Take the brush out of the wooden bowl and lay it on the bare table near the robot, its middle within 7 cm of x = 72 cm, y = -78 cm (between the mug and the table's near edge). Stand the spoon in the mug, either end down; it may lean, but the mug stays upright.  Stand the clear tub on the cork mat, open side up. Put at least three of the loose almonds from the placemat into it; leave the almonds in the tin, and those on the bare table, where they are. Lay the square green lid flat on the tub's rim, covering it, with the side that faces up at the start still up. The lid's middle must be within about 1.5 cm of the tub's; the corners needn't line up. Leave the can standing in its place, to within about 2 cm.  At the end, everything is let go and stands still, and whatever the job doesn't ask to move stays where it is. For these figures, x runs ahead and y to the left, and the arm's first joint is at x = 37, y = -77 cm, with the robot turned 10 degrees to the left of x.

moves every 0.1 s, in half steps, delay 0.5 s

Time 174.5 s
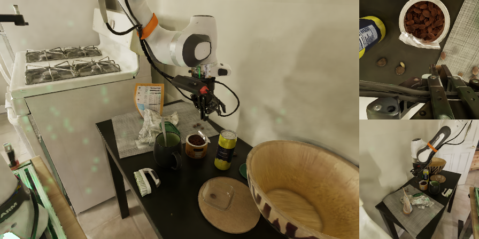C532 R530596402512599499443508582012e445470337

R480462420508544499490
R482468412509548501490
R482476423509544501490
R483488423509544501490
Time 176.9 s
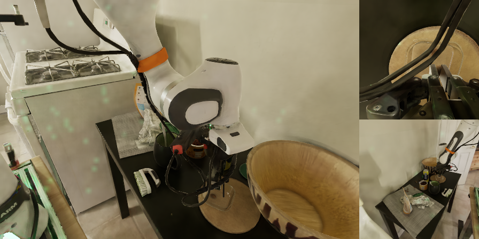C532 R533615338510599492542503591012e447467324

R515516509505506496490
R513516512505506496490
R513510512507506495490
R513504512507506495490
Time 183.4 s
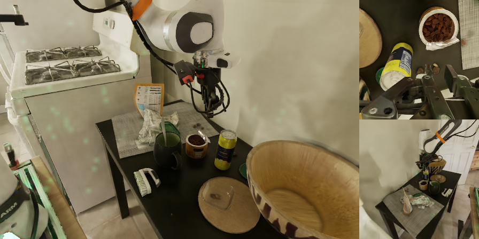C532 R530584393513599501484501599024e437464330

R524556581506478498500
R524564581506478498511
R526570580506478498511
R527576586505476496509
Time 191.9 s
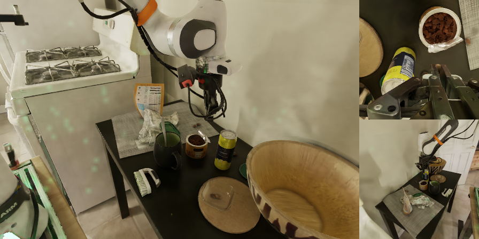C532 R531587387511599498499502600010e438464330

R510500418504530494491
R514500440503522492491
R517510441504520490491
R519520440504520490491
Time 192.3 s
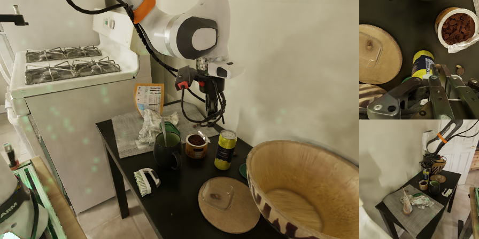C532 R530586376510599497512502599010e435462326

R520532432503522490491
R522522443503516490491
R526530446502516488491
R527538446502514488491
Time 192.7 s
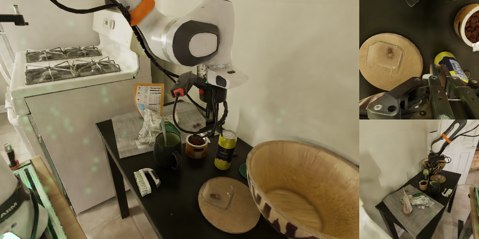C532 R529588365508600495524503597010e433461323

R527550439500516489491
R530542451500512489491
R532548452498512490491
R534552451500512489491
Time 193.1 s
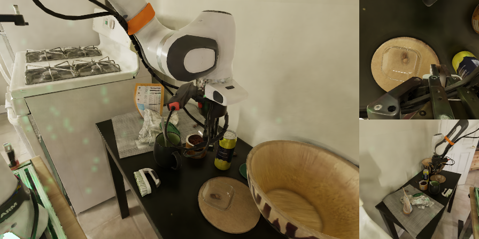C532 R528594355508600495533502595010e434461321

R535558447500514489491
R535546458501510491491
R537548468499508492491
R538544482501506491491
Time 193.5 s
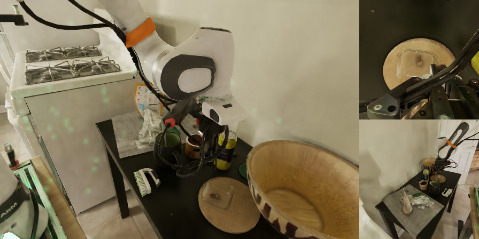C532 R527601346508600495539502592010e436461321

R539544489501504491491
R539542490501504491491
R539536495501502491491
R540530499501502491491
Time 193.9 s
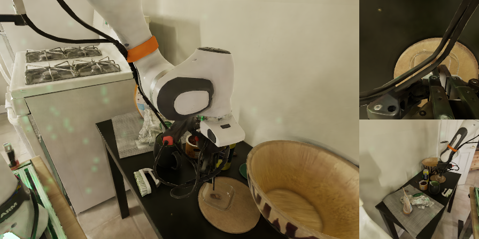C532 R527609339508599494544502590010e441464322

R541524500501502491491
R544520502503502490491
R546518503503500492491
R546518503501500493491
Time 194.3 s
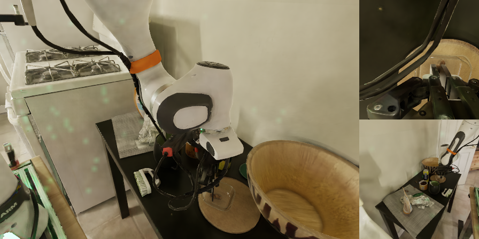C532 R527615337509599493546502589010e445466324

R545516503501500493491
R544512508503500492491
R542508509503500492491
R541504509503500492491
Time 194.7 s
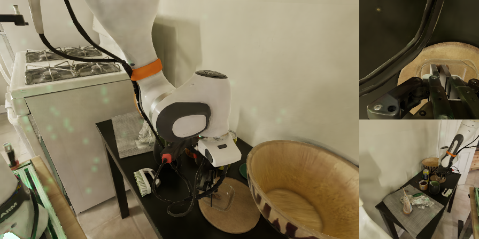C532 R527619337509599493546502589010e448468325

R541500509503500492491
R541500509503500492491
R541498509503500492491
R533500508502500495491
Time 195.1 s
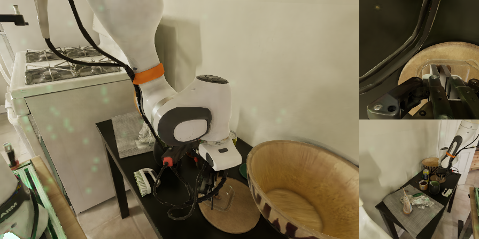C532 R527622336509599492546503589010e450469326

R521502504
R512504504
R503502501
hold
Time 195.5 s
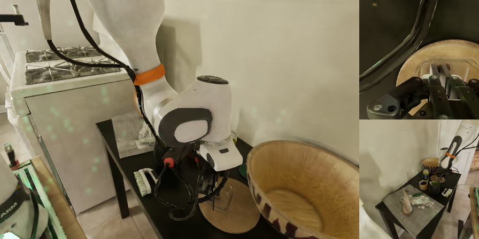C532 R530621336511599493546502589010e450470326

R496498500
R496496500
R497496499
R497496499
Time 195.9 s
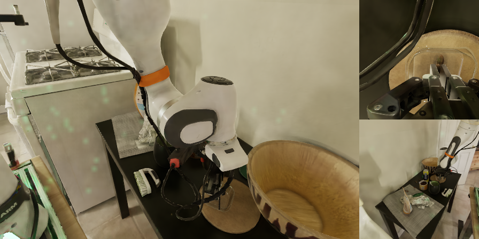C532 R533622337512599493546500589010e452471326

R497496499
R497496499
R497496499
R497496499
R496496500
R496496500
R496496500
R496498500
R496498500
R496500500
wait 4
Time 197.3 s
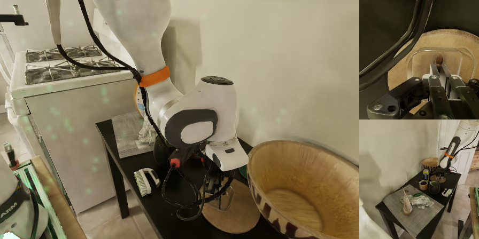C532 R533622337512599493546500589010e452471326

hold
R500500500500500500514
R500500500500500500513
R500500500500500500513
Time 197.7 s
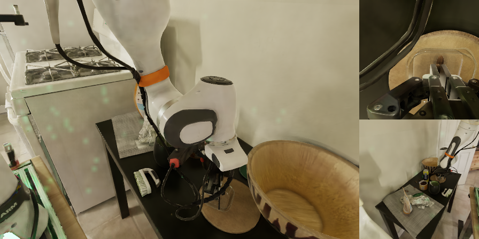C532 R532622337512599493546500589010e452471326

hold
hold
hold
hold
hold
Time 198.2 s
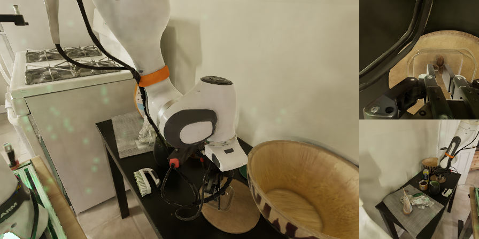C532 R532622337512599493546500589023e452471326

hold
hold
hold
R496476502
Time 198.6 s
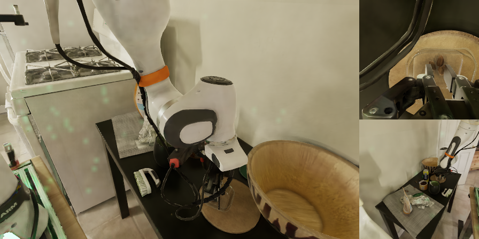C532 R532621337512599494546500589023e451470325

R493450505
R481422534
R469402560497502503500
R462410581496502506500
R460426588496504506500
R463446584494504507500
R478470557495504504500
R482476557493506505505
R485478564494506507505
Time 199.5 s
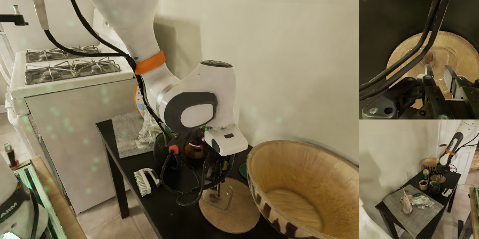C532 R530610344511599493545501589023e444466325

R484472578492506507505
R490476567494506507500
R488478572494506507514
R487482574493506509514
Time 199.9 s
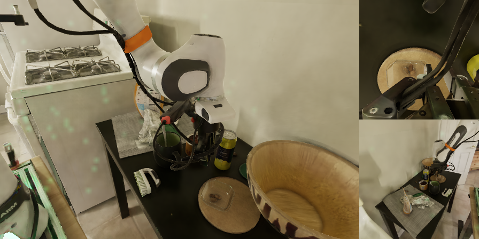C532 R524603356508599492546503589023e437462325

R483482585492508512513
R488488572493506509500
R489496578494508511512
R488502583493508514513
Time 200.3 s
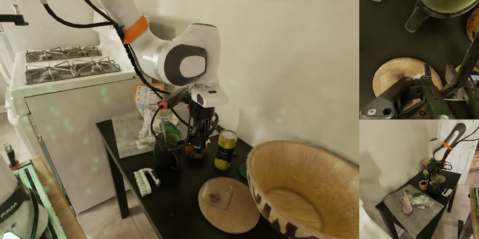C532 R521599366505599489546507588029e435462327

R487508585491510515520
R488510587493510516510
R485518595492510516509
R483524602492510518500
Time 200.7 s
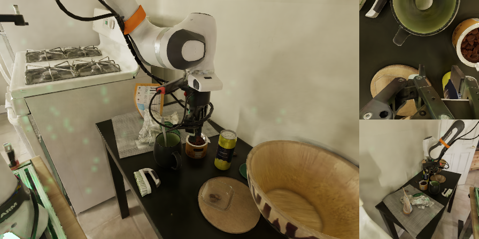C532 R517595375502599485547512588044e435463330

R483528602492510518500
R482542604492510516500
R482556604493508516500
R482566604493508516500
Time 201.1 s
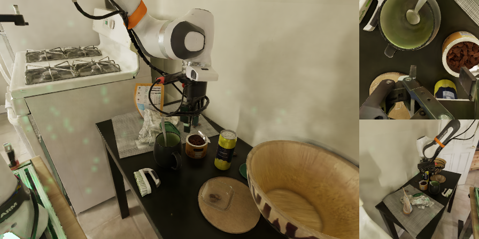C532 R514594385496598481548519586064e437465334

R488556583495508513500
R490564575496508510525
R490566567497508510525
R489566563497508510523
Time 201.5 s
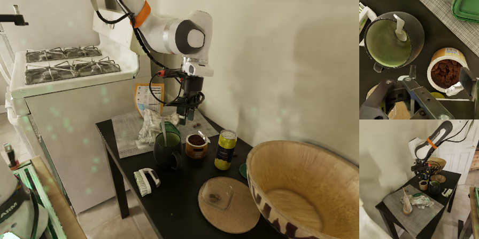C532 R510596397490597477548525584064e441470342

R487562559499508509512
R489552552499508509500
R491548541501506508500
R492542529500506506500
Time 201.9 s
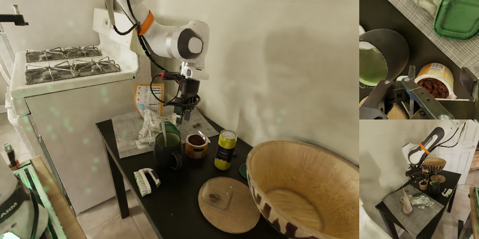C532 R508603406487596474548529583076e445477349

R494538522500506506500
R493536520502506506500
R493536520502506506500
R493536520502506506500
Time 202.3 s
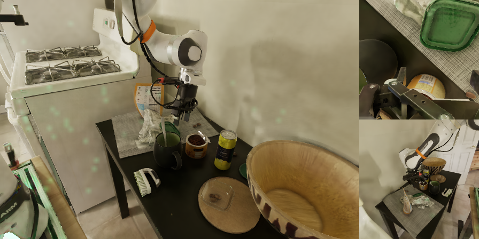C532 R506610411485595473548531582089e448482353

R494538522503506503500
R494534522503506503500
R496528523505506502500
R497524525505506502500
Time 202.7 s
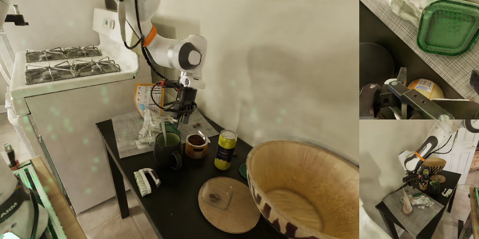C532 R506613410484594472548533582089e449484355

R497520525505506502500
R497520525505506502500
R497520525505506502500
R499518520503506503500
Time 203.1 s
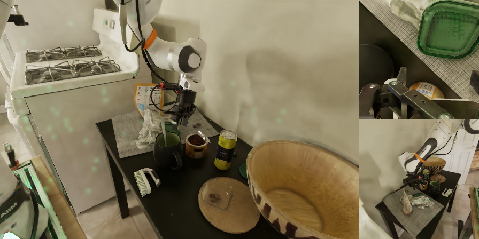C532 R505615410483594471547534581089e449485356

R502514514
R501508508
R502502504
hold
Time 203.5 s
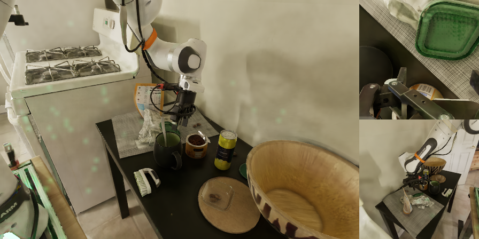C532 R505616411482594472548533581089e450485356

R499496498
R498494496
R498496496
R497496497
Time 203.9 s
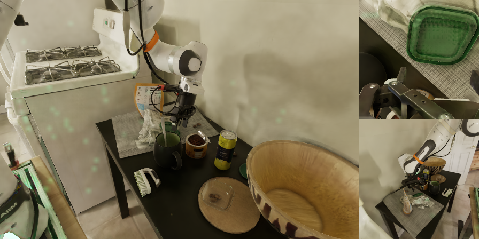C532 R505618413481595474550533581089e451487357

R496496495
R496496495
R498496494
R496496495
R496496495
R498496496
R498496496
R499496498
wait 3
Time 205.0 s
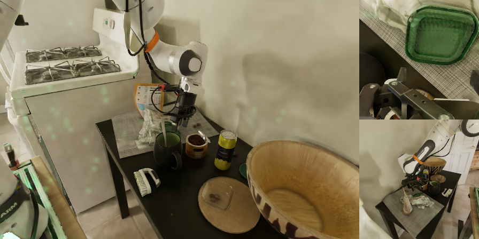C532 R505618413481594474550533580089e451487357

hold
hold
R498512494501498497500
R494524492
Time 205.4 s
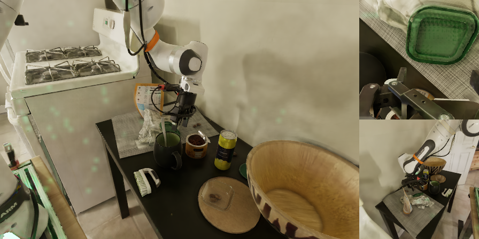C532 R505618413481594473550533580089e451487357

R494534490
R496542491503496497500
R500534496505496496500
R503534497505496496500
R504534498505496496500
R504534500505494496500
R502528504505494496500
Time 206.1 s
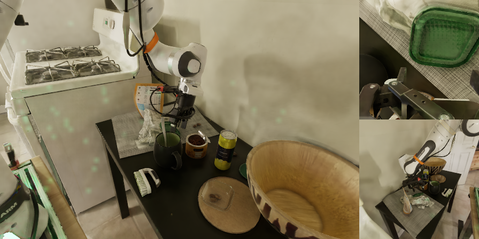C532 R503620411480594473549534580089e451487357

R499524509503496497500
R500520511503496497500
R498516516503496497500
R496516517502496495500
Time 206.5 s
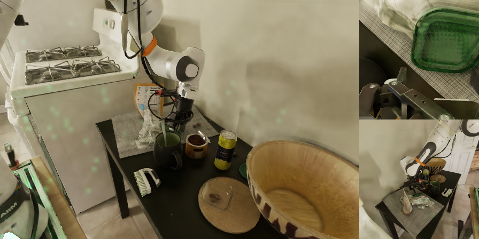C532 R502623410481594474549533581089e451487357

R498516516502496495500
R501516513502496495500
R504516509
R507516506
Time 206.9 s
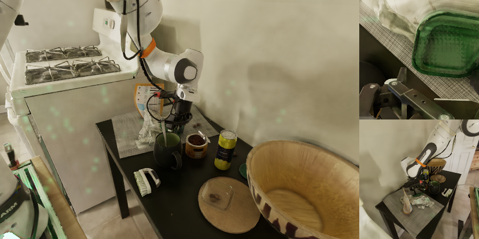C532 R501624410480594474549533581089e451487357

R507516506
R507516506
R506514504
R505512502
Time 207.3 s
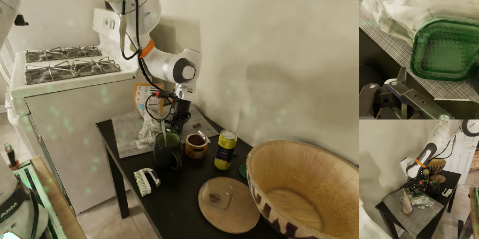C532 R500625411481595474548532582089e450487358

R504510500
R504506498
R506502500
R506502500
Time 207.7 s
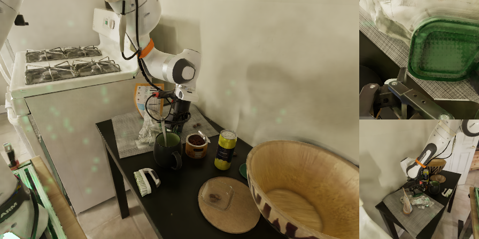C532 R500625412482595475548531582089e450487358

R504502500
R504502500
R504502500500502500484
R504502500500502500484
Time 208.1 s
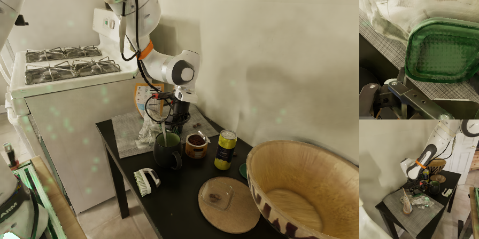C532 R500626412483595475548531582089e450488358

R503502497500502500486
R501502497500500500487
R501502497500500500487
R501502497
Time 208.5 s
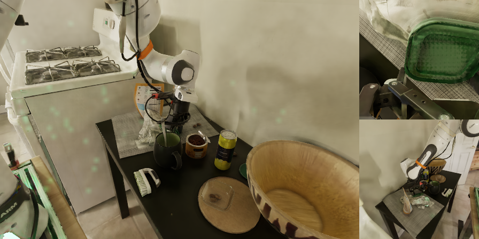C532 R500626412483595475548530582087e450488358

R501502497
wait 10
R507478501
R513454505
R528414495
R536374487
R541342468
R527366470
R526364457502494504490
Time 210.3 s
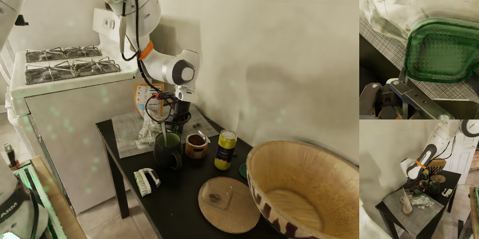C532 R501626412484595475549530582086e450487358

R527370439503492501490
R532366420501490497490
R529380406503488492490
R519398399504486490490
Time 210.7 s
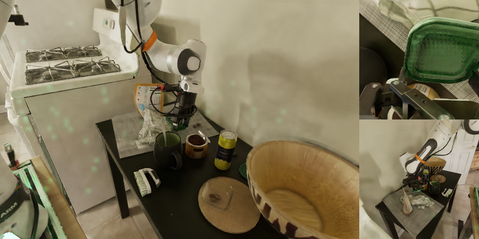C532 R509612410485596475551529581086e449483355

R509416399504486490490
R496440426505486491490
R496452426506486489490
R501460422507484484490
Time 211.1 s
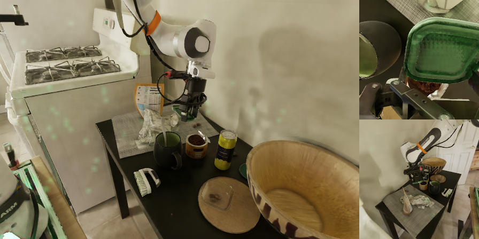C532 R517597403489596475551527582086e446476348

R506462409508484482490
R499466423507486486490
R499466418507486484490
R500468416508484482490
